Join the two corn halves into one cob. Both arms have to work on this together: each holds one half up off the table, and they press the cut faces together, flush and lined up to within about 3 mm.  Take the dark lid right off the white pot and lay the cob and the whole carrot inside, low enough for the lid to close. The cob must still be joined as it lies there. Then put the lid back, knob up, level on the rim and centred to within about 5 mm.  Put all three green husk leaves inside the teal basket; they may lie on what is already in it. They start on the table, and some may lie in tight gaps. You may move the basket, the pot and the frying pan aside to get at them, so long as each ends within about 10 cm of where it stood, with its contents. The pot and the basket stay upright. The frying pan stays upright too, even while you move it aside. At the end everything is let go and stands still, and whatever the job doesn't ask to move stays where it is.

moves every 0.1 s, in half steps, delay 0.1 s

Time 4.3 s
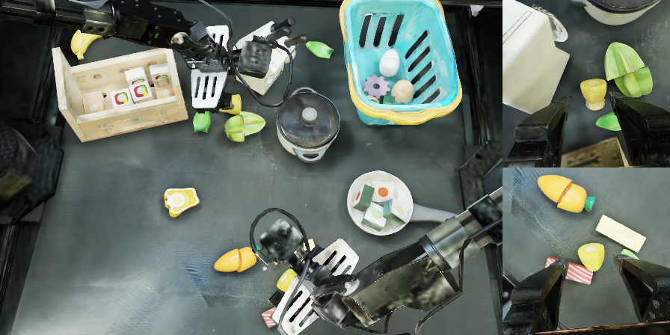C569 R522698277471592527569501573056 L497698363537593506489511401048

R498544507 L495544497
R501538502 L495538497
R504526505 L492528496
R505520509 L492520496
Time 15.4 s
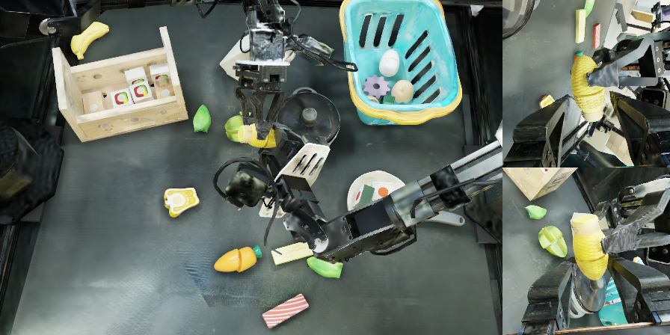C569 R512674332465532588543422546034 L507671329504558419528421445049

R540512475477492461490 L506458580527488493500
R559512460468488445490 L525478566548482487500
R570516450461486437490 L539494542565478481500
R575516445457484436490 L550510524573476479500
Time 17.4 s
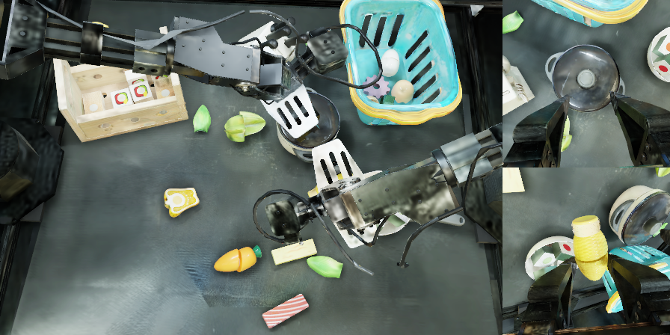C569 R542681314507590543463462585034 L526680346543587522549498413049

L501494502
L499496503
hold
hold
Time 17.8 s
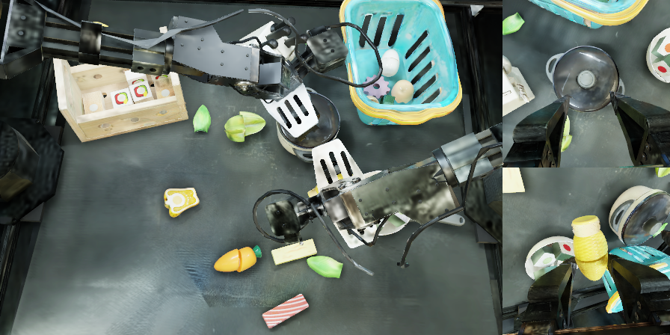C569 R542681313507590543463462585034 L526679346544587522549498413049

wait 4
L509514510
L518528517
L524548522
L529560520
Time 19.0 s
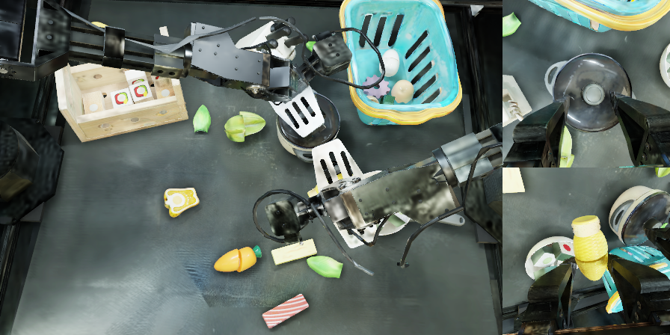C569 R542681313507590543463462585034 L530688350544587523550498413049

L508512493
L508510493
L506510494
L506510494
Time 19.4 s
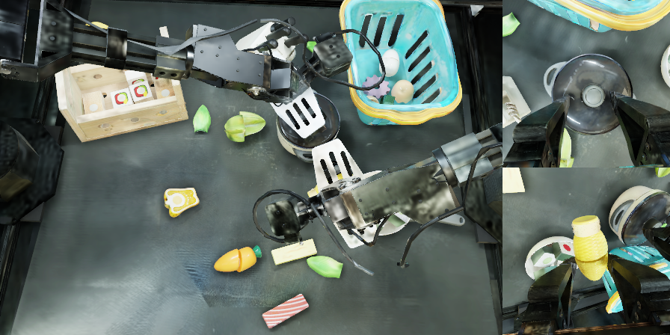C569 R542681313507590543463462585034 L531688350544587523549498413049

L506510494
L503506495
L503502497
hold
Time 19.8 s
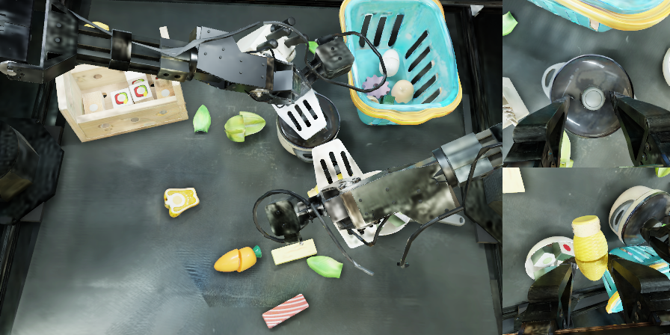C569 R542681313507590543463462585034 L531690350544587523549498413049

hold
hold
hold
hold
hold
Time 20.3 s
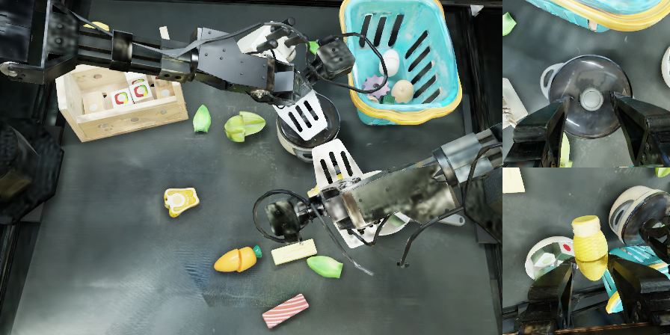C569 R542681313507590543463462585034 L531690350544587523549498413049

hold
L500500500500500500460
L498500501500500500460
L498500501500500500465
L500500500500500500474
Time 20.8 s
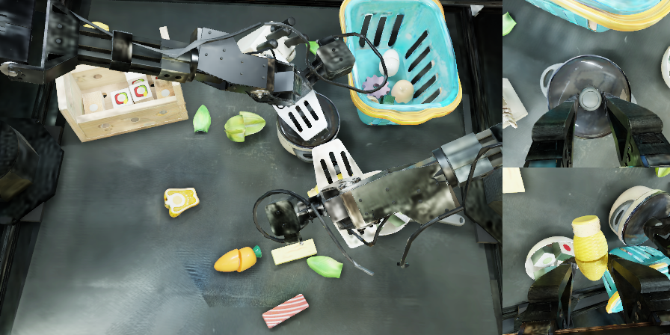C569 R542681313507590543463462585034 L531690350544587523549498413027

L500500500500500500474
L498500501500500500474
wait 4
L500492500
L500486500
L503472501
L504462501
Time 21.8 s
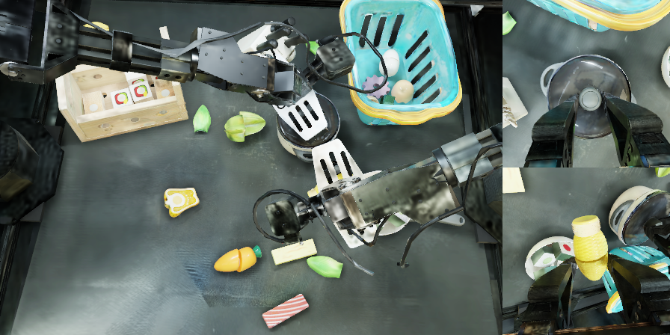C569 R542681313507590543463462585034 L531690350543587522550498413027

L500448500
L493436498
L450420489
L405414478
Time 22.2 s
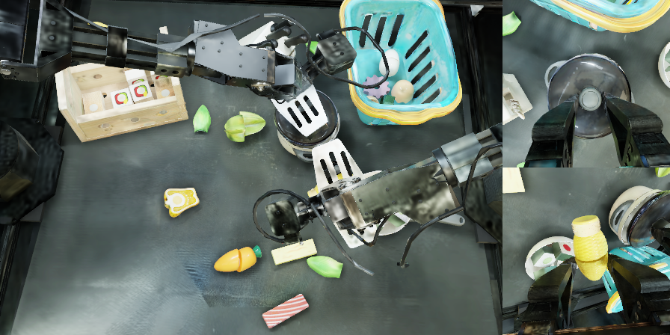C569 R542681314507590543463462585034 L529684349542588522550498413027

R494504533494506502490 L375424496501498497490
R486508567489512504490 L361440519502494499490
R479512605483520505490 L361458552500488500490
R476516623479524507490 L364466581500484500490
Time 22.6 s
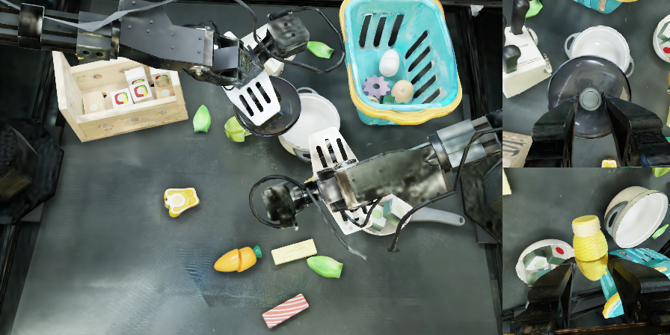C569 R540682320507592539466465587034 L509672348544587523550498414027

R477518627477526507490 L388462605500482500490
R473516626478526509490 L414456618500482500490
R474516603481522506490 L454460605499486503490
R476514583485518505490 L483462591499488503490
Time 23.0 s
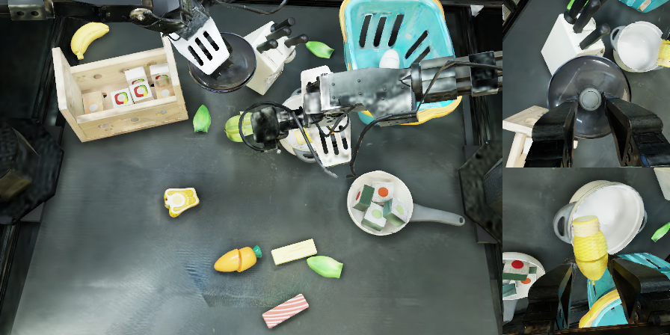C569 R537685343509596526480476595034 L492664365542587527558498419027

R482508543490510503490 L502472554500494500490
R486504515495504504490 L506492525
R489502499 L505502509
R491502497 L502504506
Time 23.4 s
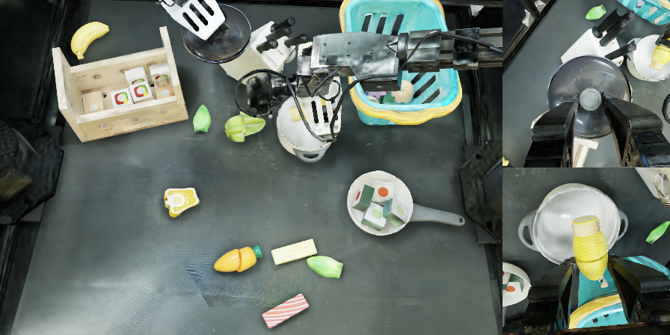C569 R536686351509597521487481597034 L490659373541587528561497421027

R491502499 L502504506
R491502499 L502506506
R494502500 L502504506
R496500499 L500500506
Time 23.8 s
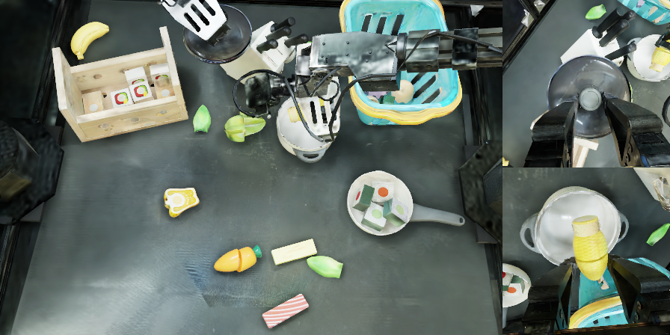C569 R535686351509598520487481597034 L491660374541587528561497421027

L499500504
hold
hold
hold
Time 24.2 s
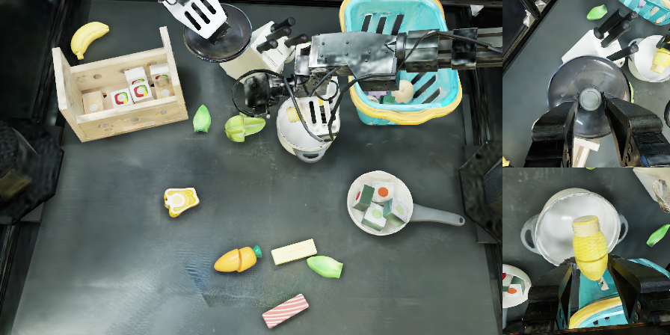C569 R535686351508598520487481597034 L491660374540587528561498421027

hold
R501512502
R501524502
R501536502
R505546503
R507548502
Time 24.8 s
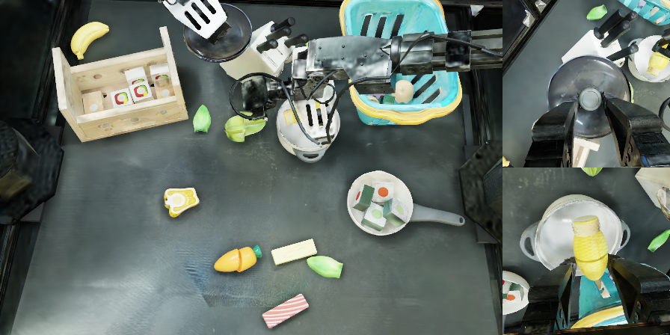C569 R533690351507598520486481597034 L491660374540587528561498421027

R508548504
R509550503
R510550505
R510544505
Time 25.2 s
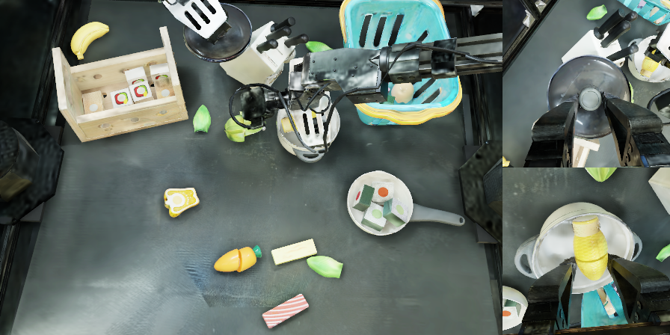C569 R533697351507598520485481597034 L491660374540587528561498421027

R510536505
R512522505
R512512505
R512508505
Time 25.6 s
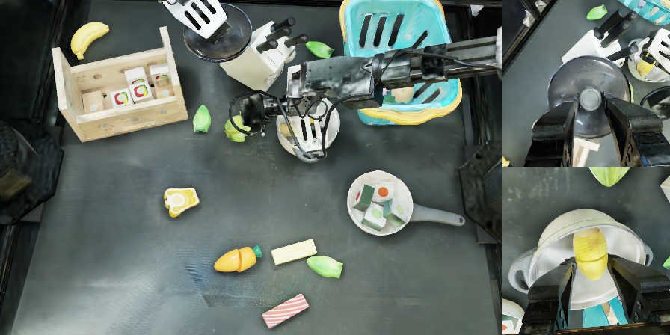C569 R533702351507598520485481597034 L491660374540587528561498421027

R512506505
R511506503
R512506505
R509504503
R507502502
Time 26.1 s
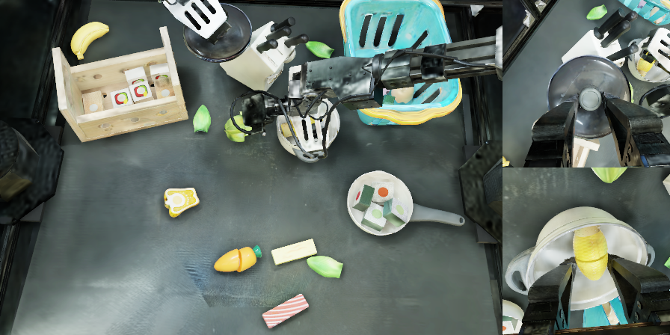C569 R534702351508598520486481597034 L491660374540587528561498421027

hold
hold
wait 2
R500500500500500500514
R500500500500500500508
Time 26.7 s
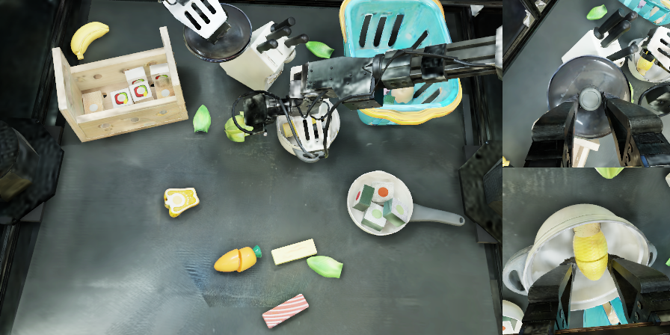C569 R534703351508598520486481597035 L491660374540587528561498421027

R500500500500500500505
hold
hold
hold
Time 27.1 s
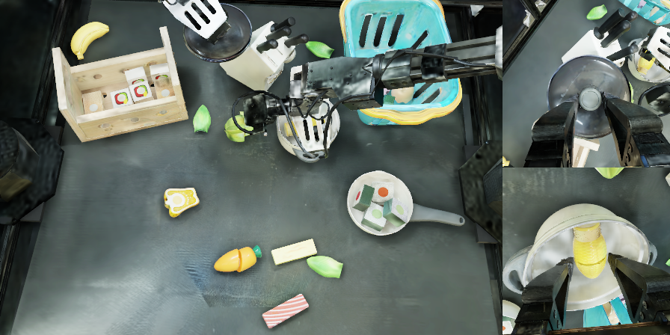C569 R534703351508598520486481597042 L491660374540587528561498421027

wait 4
R499474496
R499450496
R487414473498496501510
R473392448497492503510
R452426402491484505506
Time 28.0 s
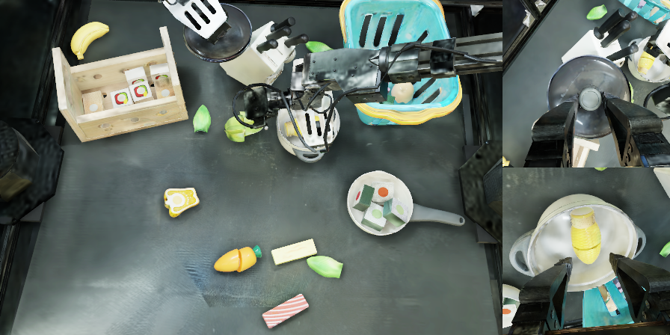C569 R535695350510598519487482598048 L491660374540587528561498421027

R435466367487476506500
R426494347485474505500
R426506345484474503500
R428510345486476502500
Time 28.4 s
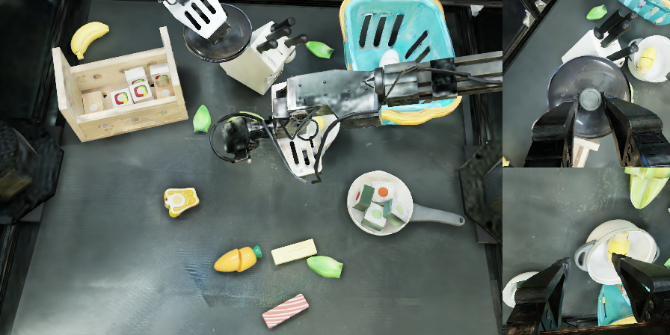C569 R524689330506599514476488596051 L491660374540587528561498421027

R426510347487476504500
R428508345485476505500
R428508345485476505500
R441504366487480506500
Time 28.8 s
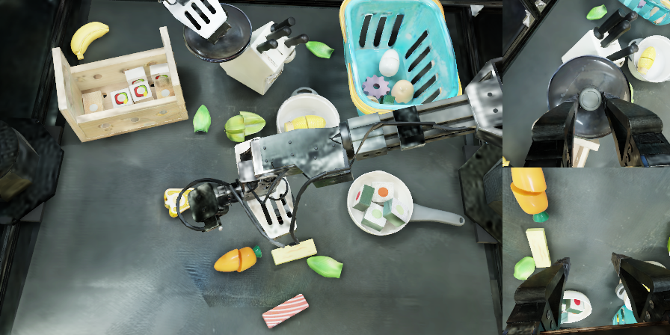C569 R512692305503600506464495593051 L491660374540587528561498421027

R452502389489482506500
R471498434493488504500
R485494465497494503500
R493492483
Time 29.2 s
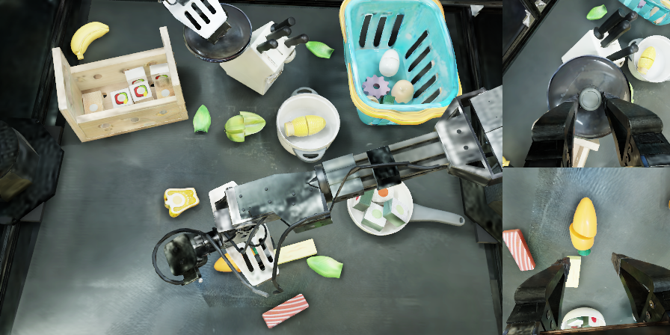C569 R505693290501600502457499590051 L491660374540587528561498421027

R496494487
R496494487
R496492487
R498494488
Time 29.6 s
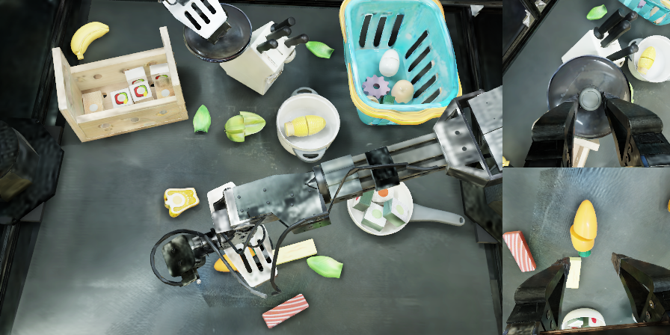C569 R504693290501600501457499590051 L491660374540587528561498421027

R499496490
R500498494
hold
hold
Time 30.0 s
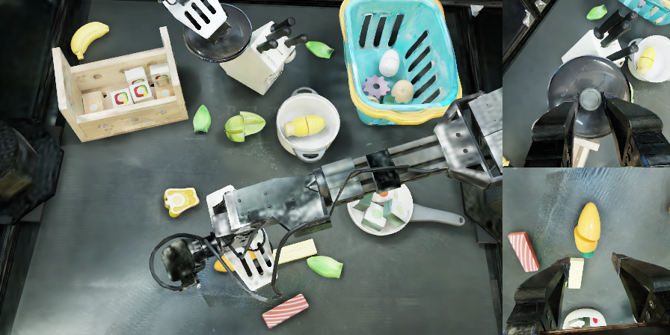C569 R504693288500600501456499590051 L491660374540587528561498421027

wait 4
R504516499
R506532498
R510552499
R511564501499498498500
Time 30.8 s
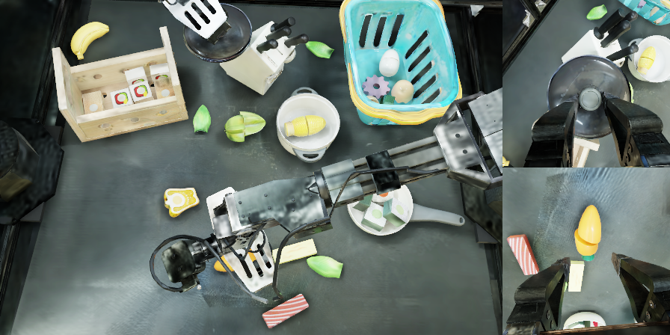C569 R504695288499600501456499590051 L491660374540587528561498421027

R509560501
R505550503
R506534505
R508520504
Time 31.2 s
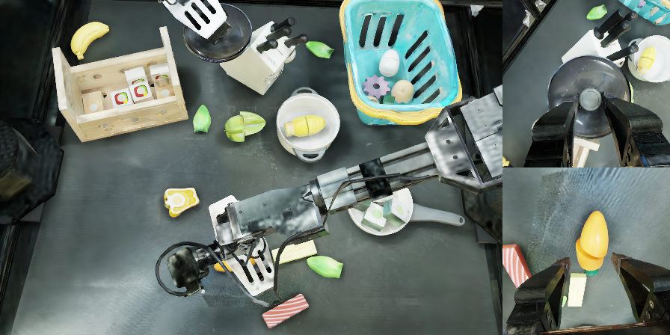C569 R504703288499600500455499589051 L491660374540587528561498421027

R508512504
R506510505
R508510504
R508510504
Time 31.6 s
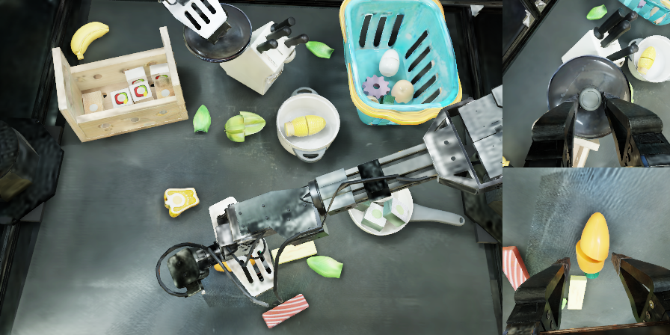C569 R504704288499600500455499589051 L491660374540587528561498421027

R506506505
R501502504
R501504504
hold
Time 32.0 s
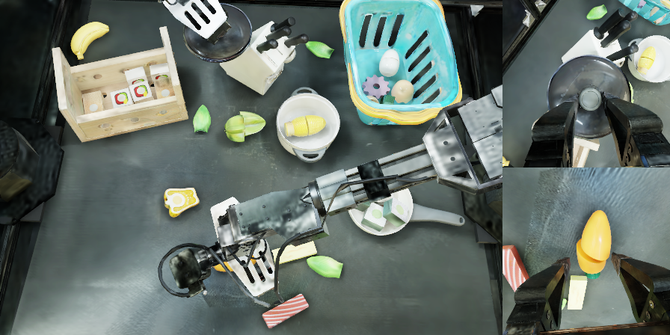C569 R505705288500600500455500589051 L491660374540587528561498421027

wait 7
R500498500500500500460
R500498500500500500460
R500498500500500500462
R500498500500500500468
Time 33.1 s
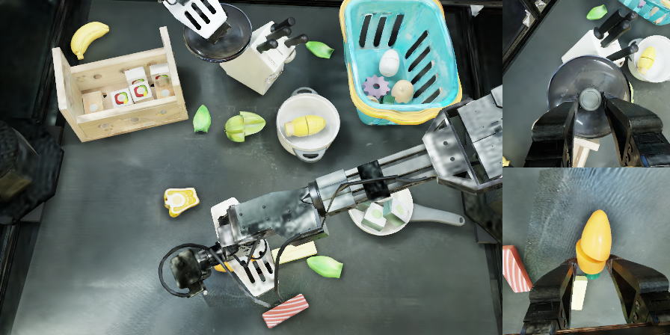C569 R505705288500600500455500589032 L491660374540587528561498421027

R500498500500500500468
R500498500500500500468
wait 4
R498476501
R498456501
R503422516501500497490
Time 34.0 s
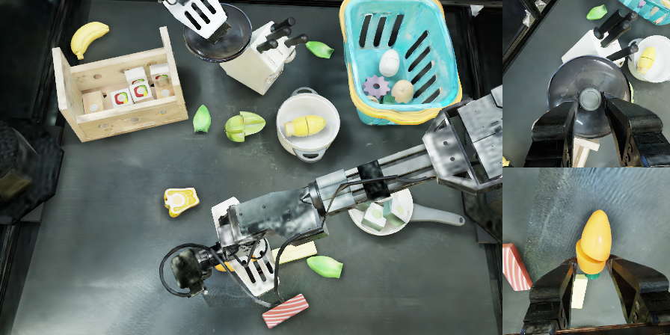C569 R506704288502600501455500589032 L491660374540587528561498421027

R508392531505500496490
R526384569510502491490
R542392600514502483490
R553418628516504478490
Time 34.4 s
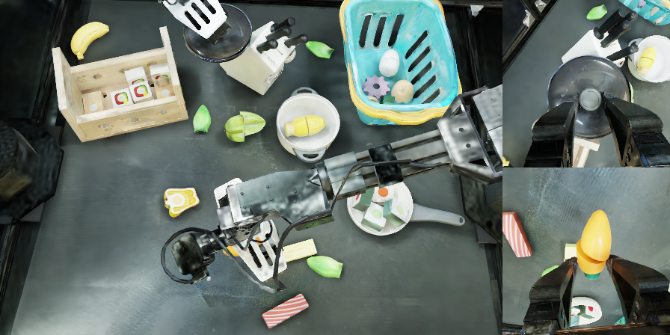C569 R510690295509599505454500589032 L491660374540587528561498421027

R559440639518504477490
R564464643519504475490
R571480643519504475490
R574494642519504473490
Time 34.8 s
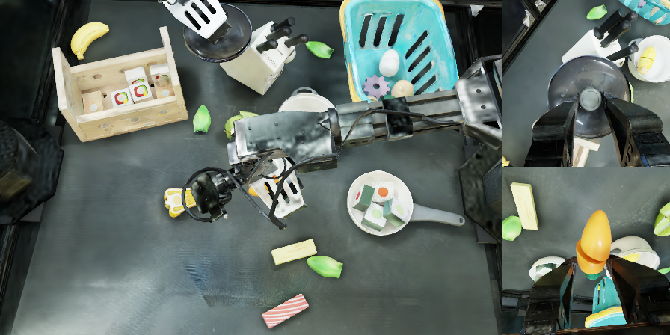C569 R520682318525596515455498589032 L491660374540587528561498421027

R572500641519504475490
R563504619516502478490
R552506597514502483490
R530500555510502491490
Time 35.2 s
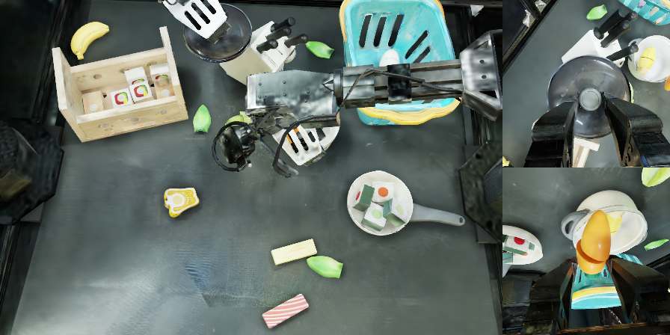C569 R532683341539589523456496590032 L491660374540587528561498421027

R514496525505500496490
R504494507
R503494501
R504494501
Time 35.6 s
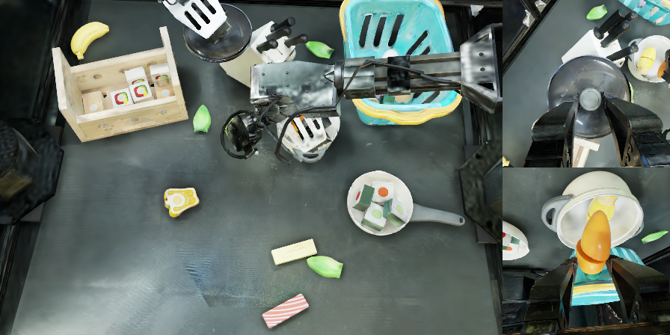C569 R534683345542587525456495590032 L491660374540587528561498421027

R504494501
R502494499
hold
hold
hold
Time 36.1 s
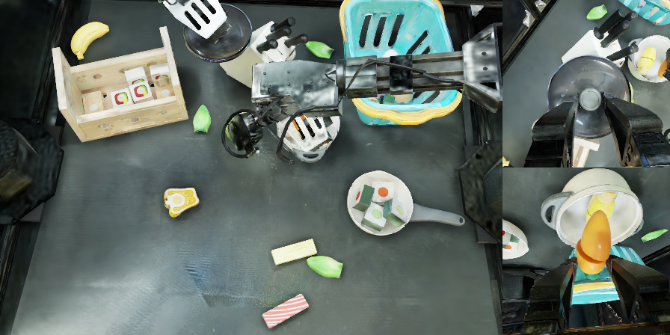C569 R535683346542587526456494590032 L491660374540587528561498421027

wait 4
R500514500
R502530499
R500546500
R502558499
R502556499
